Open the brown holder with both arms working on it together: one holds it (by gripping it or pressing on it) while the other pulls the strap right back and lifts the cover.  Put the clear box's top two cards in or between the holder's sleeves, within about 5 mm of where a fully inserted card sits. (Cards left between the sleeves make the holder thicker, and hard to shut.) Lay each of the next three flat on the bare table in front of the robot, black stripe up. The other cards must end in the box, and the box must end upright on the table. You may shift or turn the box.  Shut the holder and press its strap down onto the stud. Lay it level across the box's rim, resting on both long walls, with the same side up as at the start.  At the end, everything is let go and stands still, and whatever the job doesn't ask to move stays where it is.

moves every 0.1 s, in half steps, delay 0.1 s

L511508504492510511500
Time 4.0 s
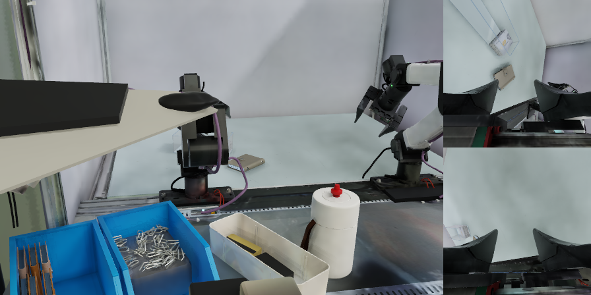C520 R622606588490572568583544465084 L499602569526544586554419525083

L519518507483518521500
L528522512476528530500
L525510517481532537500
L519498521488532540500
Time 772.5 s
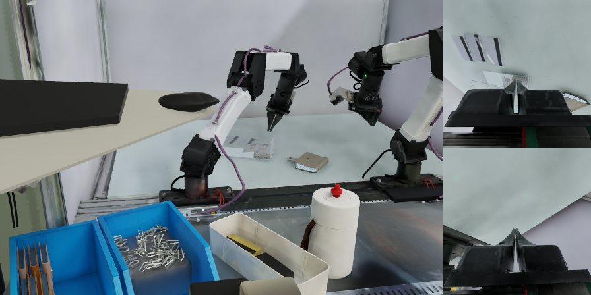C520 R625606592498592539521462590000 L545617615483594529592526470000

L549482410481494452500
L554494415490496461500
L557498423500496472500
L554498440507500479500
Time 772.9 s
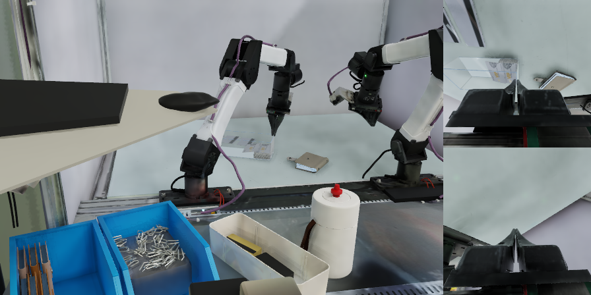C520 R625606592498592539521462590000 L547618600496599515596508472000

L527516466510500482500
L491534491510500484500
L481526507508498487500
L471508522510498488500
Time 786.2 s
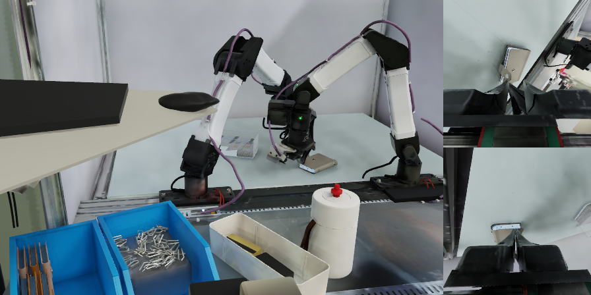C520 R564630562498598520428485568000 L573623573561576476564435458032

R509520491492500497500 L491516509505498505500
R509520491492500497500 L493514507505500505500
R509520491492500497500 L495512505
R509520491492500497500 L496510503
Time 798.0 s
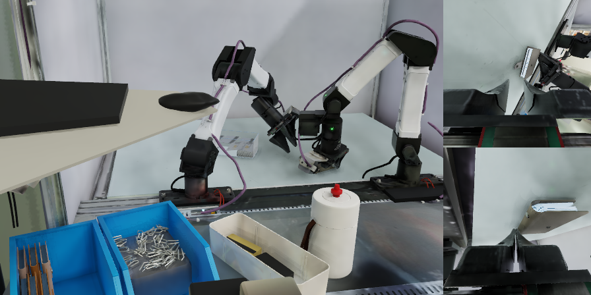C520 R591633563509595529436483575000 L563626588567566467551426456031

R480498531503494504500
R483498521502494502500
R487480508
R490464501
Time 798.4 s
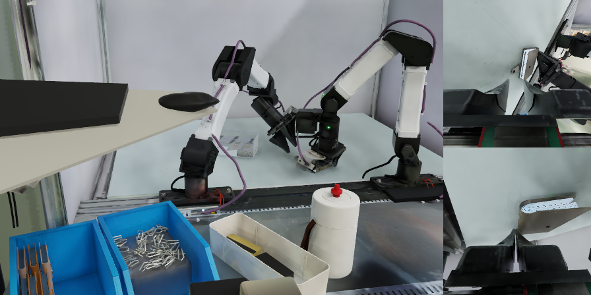C520 R590634567508595529435483574000 L563626588567566467551426456031

R492446501
R494434501
R479444505
R463462508
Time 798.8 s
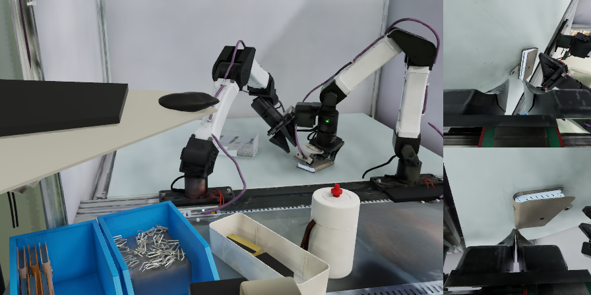C520 R588628567506595530435481574000 L563626588567566467551426456031

R451482507
R446494506
R450498503
R456496504
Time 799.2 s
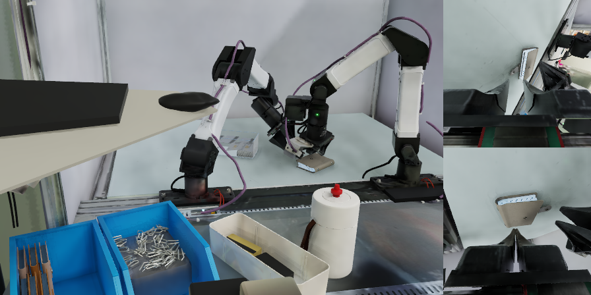C520 R579625569505595530434480573000 L562626588567566466551426456031

R464494503
R480494501
R484496498
R488496498
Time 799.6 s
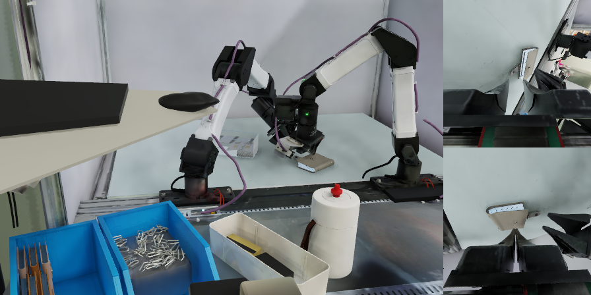C520 R573625570505595530434480573000 L562626588567566466551426456031

R484496500
R484496500
R484496500
R484496500
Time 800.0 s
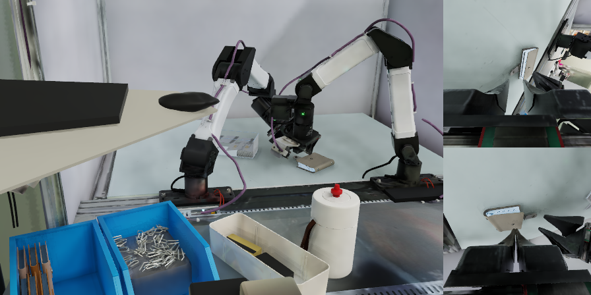C520 R570625570505595530434481573000 L562626588567566466551426456031

R488496500
R494496499
R499496496
R501498496
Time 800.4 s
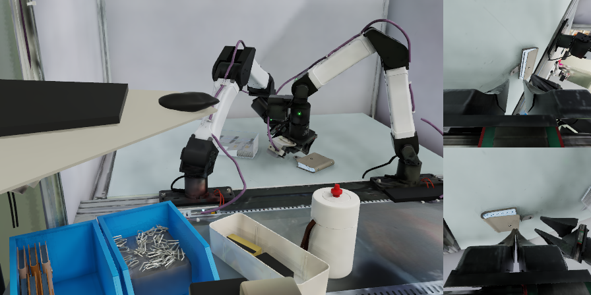C520 R568625571505595530434481573000 L562626588567566466551426456031

R501498496
hold
hold
hold
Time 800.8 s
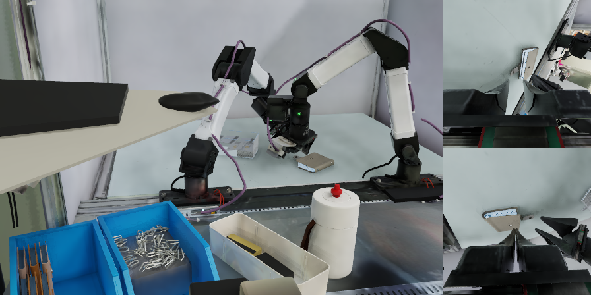C520 R568624570506595530434481573000 L562626588567566466551426456031

hold
hold
hold
R495510497500508500500 L501510504500508500500
R493520491500516500500 L503518506498516500500
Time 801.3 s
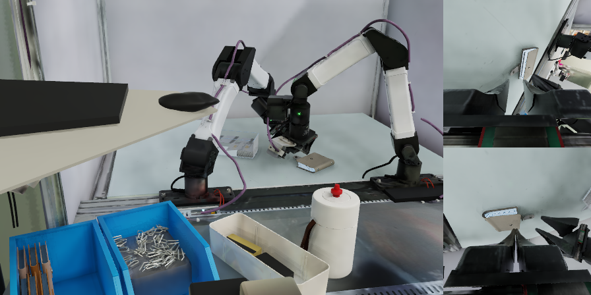C520 R568624570507595531434481573000 L562626588567566466550426456031

R495528493498516500500 L503526508498522500500
R499530494498512500500 L505528505498522500500
R500524498500506502500 L503518492496516503500
R498520498501504504500 L508506485498510500500
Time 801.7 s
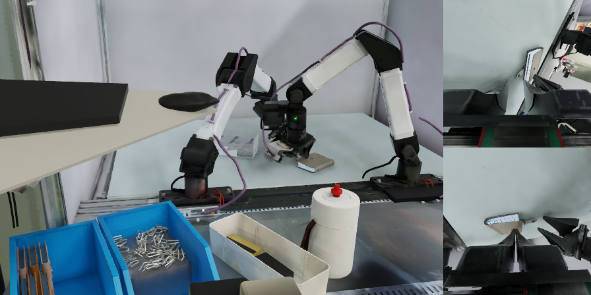C520 R567628569510595530438482577000 L563631589564566461547426452031

R499522494497502505500 L514498484
R502526488492502503500 L520498485
R506530483488502502500 L518498485
R511536478486502500500 L516496486
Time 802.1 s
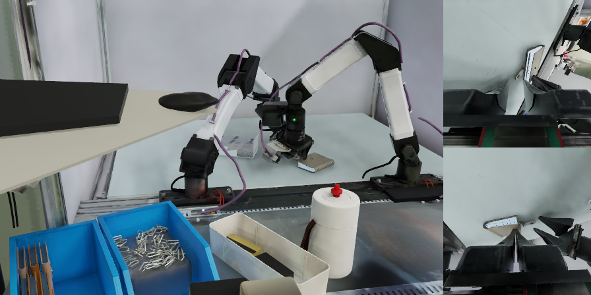C520 R566629569508595530440481578000 L564631587563566458546425452031

R513534480486502498500 L513492492
R515532480488502498500 L513486494
R515532480487502496500 L514482496
R515532480487502496500 L514476496
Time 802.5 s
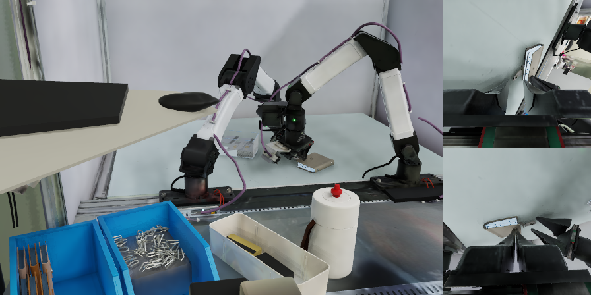C520 R566629569508595530440481578000 L564631585563565457546425453031

R515532480487502496500 L516470496
R515530480488502498500 L518464495
R515530482487502496500 L521460491508498503500
R515528482487502496500 L525454488511498504500
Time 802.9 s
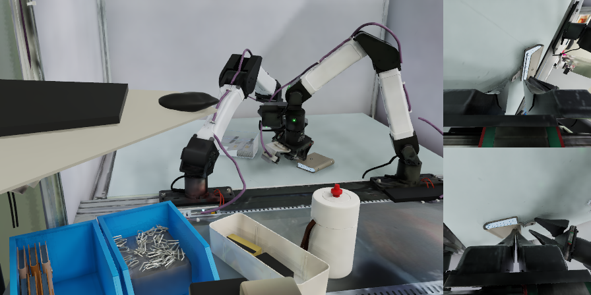C520 R566629569508595530440481578000 L565631584562565456546425452031

R517528481487502496500 L528454486513498506500
R515528482487502496500 L532456485515498504500
R515528482487502496500 L527464490512496502500
R515528482487502496500 L523470493510496503500
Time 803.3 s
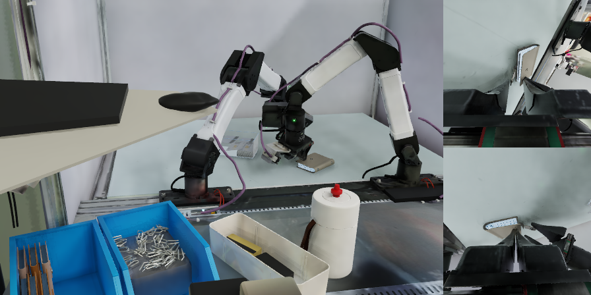C520 R566629569508595530440481578000 L568628581558569458548429449031

R515528482487502496500 L522474499510494503500
R515528482487502496500 L522474499512494502500
R515528482487502496500 L520474499510496501500
R515528482487502496500 L522472499512496500500
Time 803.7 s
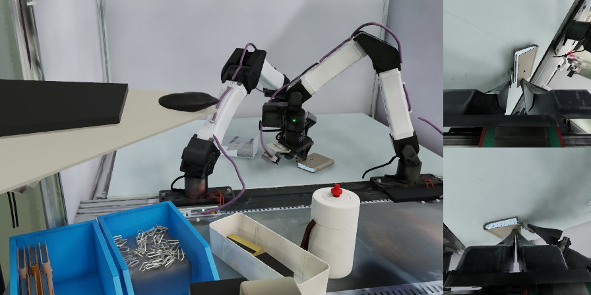C520 R566629569508595530440481578000 L569628579556572459550431448031

R515528482487500496500 L522472499514496502500
R515528482487502496500 L522472499514496502500
R515528482487502496500 L520470501512496498500
R515528482487502496500 L521470503508496497500
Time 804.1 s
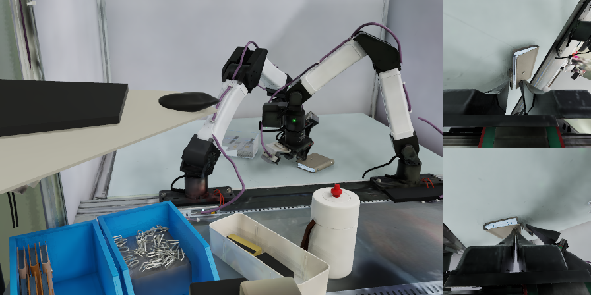C520 R566629569508595530440481578000 L570629578554575462553435445031

R515528482487502496500 L519470503505496495500
R515526482487500496500 L517470504505498493500
R515526482487500496500 L517470504505498493500
R515528482487500496500 L517470504505498493500
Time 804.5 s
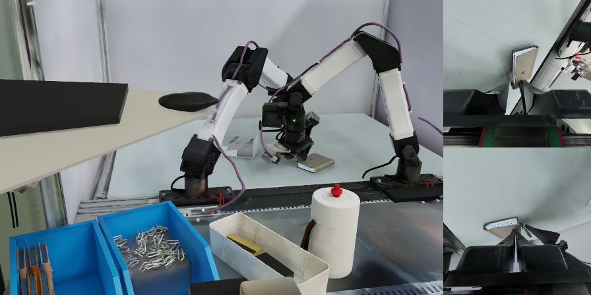C520 R566629569508595530440481578000 L570629578553576463553436445031

R515526482487502496500 L517472504505498493500
R515526482487502496500 L515474504505498493500
R515526482487500496500 L513482504503498493500
R515526482487502496500 L507492505
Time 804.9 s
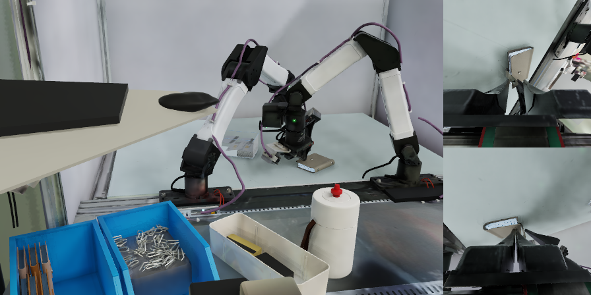C520 R566629569508595530440481578000 L572625578555576465553436444031

R515526482487500496500 L503502504
R515526482487500496500 L498506500
R515526482487502496500 L498506500
R515526482487502496500 L498506500
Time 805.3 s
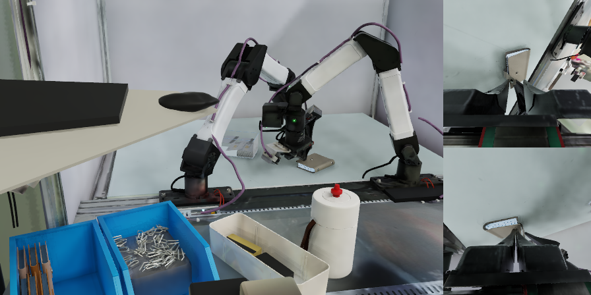C520 R566629569508595530440481578000 L573624578556576466552436443031

R515526482487500496500 L498508500
R515526482487500496500 L498508500
R515526482487500496500 L498508500
R515526482487502496500 L498508498
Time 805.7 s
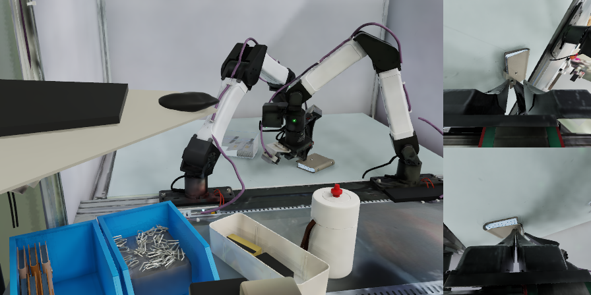C520 R566629569508595530440481578000 L573624578556575466552435444031

R515526482487502496500 L500508498
R515526482487500496500 L500508498
R515526482487500496500 L498512498
R515526482487500496500 L498516498
R515526482487500496500 L501516494
R515526482487502496500 L504516489
R515526482487500496500 L506516485
R515526482487500496500 L506516483
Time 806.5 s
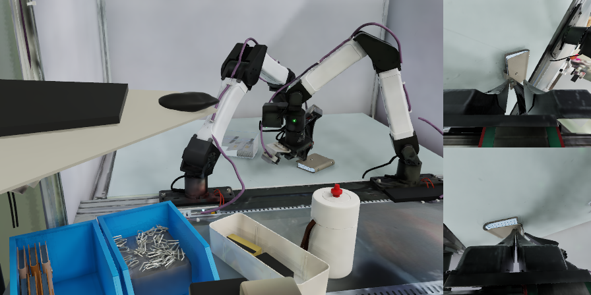C520 R566629569508595530440481578000 L573624579557575467551436443031

R515526482487502496500 L507516479
R515526482487502496500 L509516476
R515526482487500496500 L509514476
R515526482487500496500 L509514476
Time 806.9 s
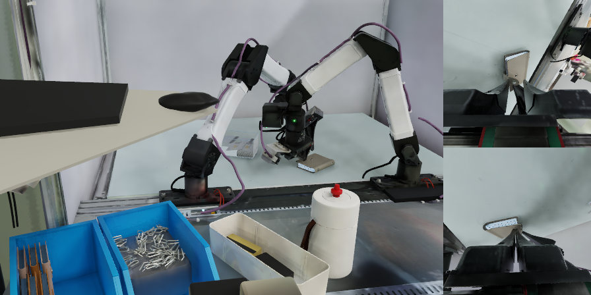C520 R566629569508595530440481578000 L574625578557575467551435444031

R515526482487500496500 L507512477
R515526482487500496500 L505512479
R513526482487502496500 L505512479
R515526482487502496500 L503512479501504504500
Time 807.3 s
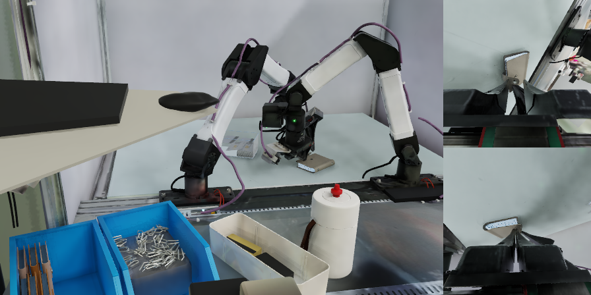C520 R566630569508595530440481578000 L575626577558574466552435445031

R515526482487500496500 L505510479501504504500
R515526482487500496500 L503510481501504504500
R513526482487500496500 L502510484501504506500
R515526482487500496500 L502510484501504506500
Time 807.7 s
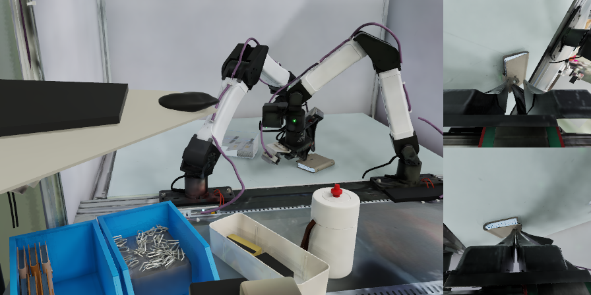C520 R566630569508595530440481578000 L575626577558574467552435445031

R513526482487500496500 L502510484499504506500
R515526482487502496500 L502510484499504506500
R515526482487500496500 L502510484499504506500
R513526482487500496500 L502510484499504506500
R513526482487500496500 L502510484499504506500
R515526482487500496500 L502508484499504506500
R513526482487500496500 L502510484499504506500
R515526482487500496500 L502510484499504506500
R515526482487502496500 L500510486499504504492
R515526482487500496500 L500512486496506503492
R515526482487500496500 L498512488494508501485
R513526482487500496500 L500510486490508497490
R513526482487500496500 L500512486487508496487
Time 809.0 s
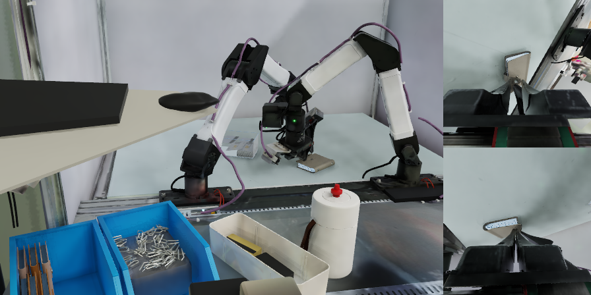C520 R566630569508595530440481578000 L575626577557575467552436443020

R513526482487500496500 L498516488488508498490
R513526482487500496500 L496520488488506498485
R513526482487500496500 L493524493490504501490
R513526482487502496500 L489530494493504505494
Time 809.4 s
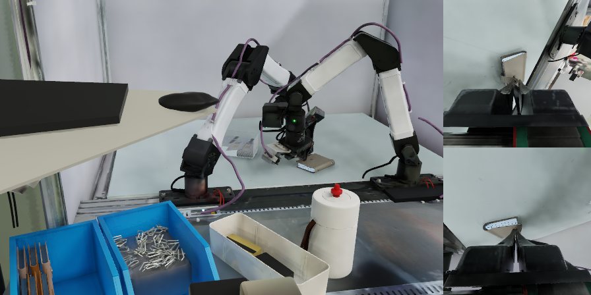C520 R566630569508595530440481578000 L576625577559572465548433444007

R513526482487500496500 L489536492491506507495
R513526482487500496500 L486544490494506511500
R513526482488500498500 L484548488494506513500
R513526482488500498500 L484548490494506515500
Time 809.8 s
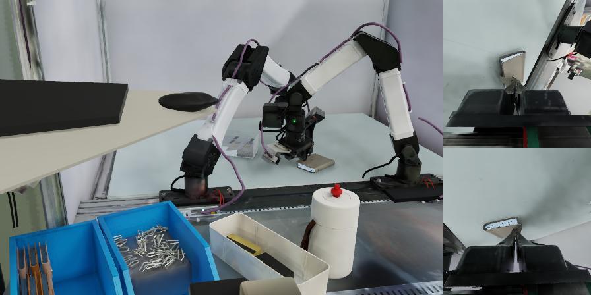C520 R566630569508595530440481578000 L576625576560571463547431445000

R513526482487502496500 L482546490496504515500
R513526482488502498500 L482546490496504515500
R513524482488500498500 L483546492496504515500
R513524482488500498500 L483546492496504515500
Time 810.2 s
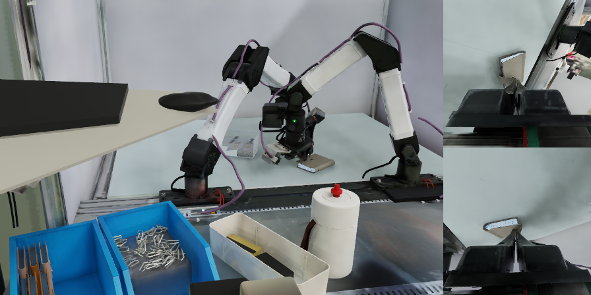C520 R566630569508595530440481578000 L576625576560570462547431445000

R513524482487502496500 L482546490496504515500
R513524482487502496500 L483544492498504514500
R513524482488502498500 L483544492498504514500
R513524482488502498500 L483544492498504514500
R513524482487500496500 L483544492498504514500
R513524482487500496500 L483544492498504514500
R513524482488502498500 L483544492498504514500
R513524482488502498500 L483544492498504514500
R513524482488502498500 L483544492498504514500
R513524482487500496500 L500500500500500500500
R513524482487500496500
R513524482488500498500
R513524482488502498500
R513524482487502496500 L494506503503500504500
R513524482487502496500 L491510505507500509500
R513524482488500498500 L487514508512500512514
R513524482488500498500 L484520513515500518507
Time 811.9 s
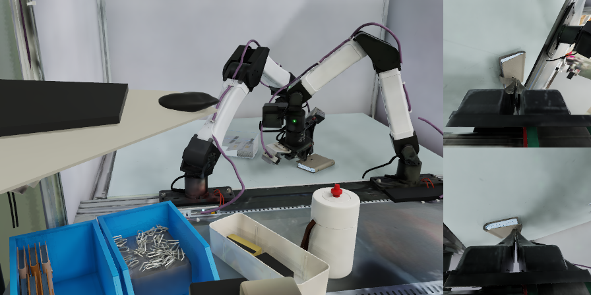C520 R566630569508595530440481578000 L576625576560570462547430446000

R513524482488500498500 L478524517519500521511
R513524482488502498500 L473532524522500525500
R513524482487502496500 L473532524522500525506
R513524482487500496500 L468538531524498529510
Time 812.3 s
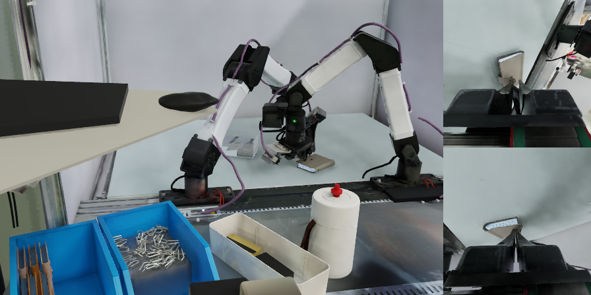C520 R566630569508595530440481578000 L577624575559571462547431444010

R513524482488500498500 L465540536527498530510
R513524482487500496500 L463544536527498530508
R513524482487502496500 L465540534522498529506
R513524482487502496500 L466538533522498527506
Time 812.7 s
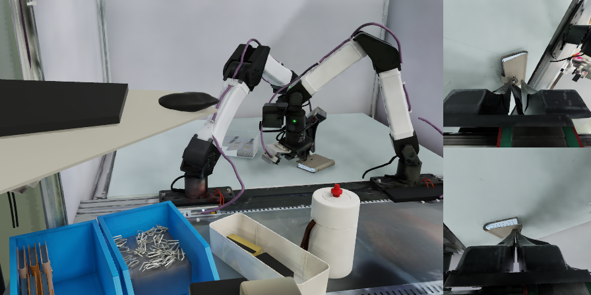C520 R566630569508595530440481578000 L576626577556576466550437441019

R513524482488502498500 L470532529520498523500
R513524482488502498500 L474528526515500520500
R513524482487500496500 L473528524515500518500
R513524482487500496500 L474528526515500518500
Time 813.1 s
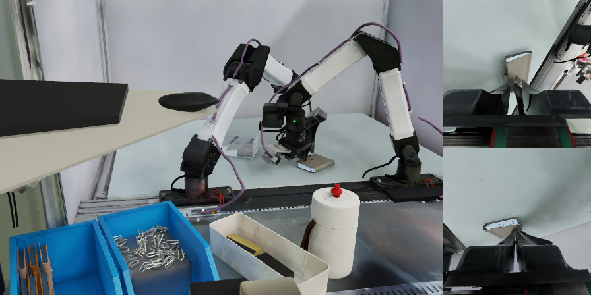C520 R566630569508595530440481578000 L575627577553578468552440440023

R513524482488502498500 L474528526515498518500
R513524482488502498500 L473528524515498518500
R513524482488502498500 L473528524514498516500
R513524482487500496500 L474528526514498516500
R513524482487502496500 L474528526515498518500
R513524482488502498500 L473526524514498516500
R513524482488502498500 L473528524514498516500
R513524482487500496500 L474528526514498516500
R513524482488502498500 L473528524514498516500
R513524482488502498500 L500500500500500500500
R513524482487502496500
R513524482487502496500
R513524482487502496500
R513524482488500498500 L495496505
R513524482488500498500 L493490507
R513524482487502496500 L492484511503500504500
R513524482487502496500 L488478514505500507500
R513524482488502498500 L486472516507498509500
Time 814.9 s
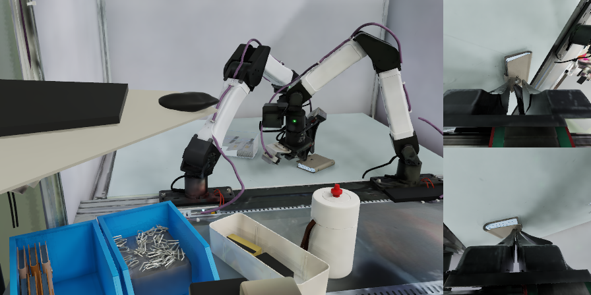C520 R566630569508595530440481578000 L575627577552579469553441439024

R513524482488500498500 L486470514508498511500
R513524482488502498500 L486472516510498511500
R513524482488502498500 L485470520512498512500
R513526482488502498500 L480476527509498509500
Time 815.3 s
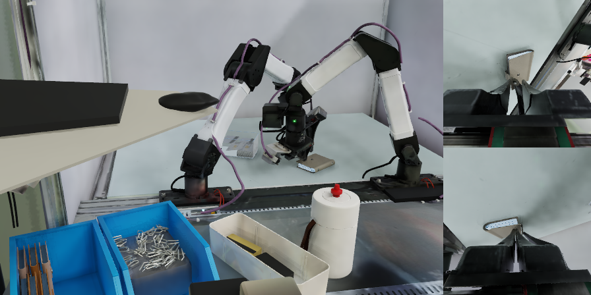C520 R566630569508595530440481578000 L574626578549582470555445437024

R513526482488502498500 L477480534509496507500
R513526482488502498500 L478484531507496505500
R513526482488502498500 L480492529507498503500
R513526482488502498500 L480498531507498503500
